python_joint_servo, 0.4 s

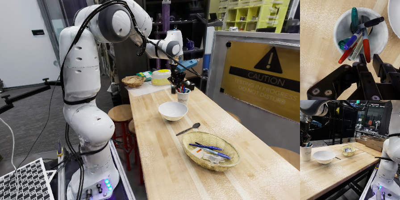R joints 17 8 5 -114 -3 130 -72, 576 224 151, 13 3 -99, -99 -8 -13, 20. Camera 3 -513 543, 39 80 -46, 88 -47 -6
arm.servo_j([0.298, 0.133, 0.083, -1.989, -0.048, 2.266, -1.261])
arm.gripper.move(0.020)

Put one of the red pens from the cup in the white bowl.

arm.servo_j([0.297, 0.131, 0.083, -1.998, -0.042, 2.277, -1.270])
